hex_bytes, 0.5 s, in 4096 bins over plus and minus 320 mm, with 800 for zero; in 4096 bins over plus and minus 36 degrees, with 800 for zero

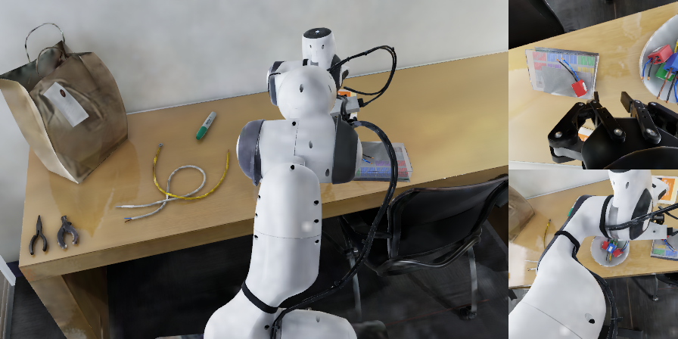R 212 981 1066, 19 98 0, -98 19 -4, 49. Camera 1101, -1 73 68, 100 1 0

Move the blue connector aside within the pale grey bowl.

917A497C36D56A0C35769
